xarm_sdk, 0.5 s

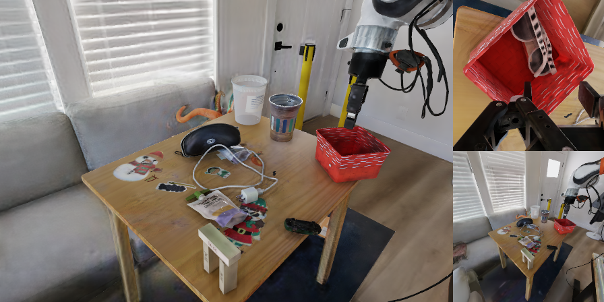R 448 -121 125, -4 32 -95, -11 94 33, 55. Camera 328 586 445, 48 -70 -52, -82 -57 1
arm.set_servo_cartesian([448.0, -121.2, 125.4, 161.0, 0.2, -173.1])
arm.set_gripper_position(529)

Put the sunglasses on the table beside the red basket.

arm.set_servo_cartesian([440.5, -110.6, 85.1, 161.2, 0.1, -173.4])
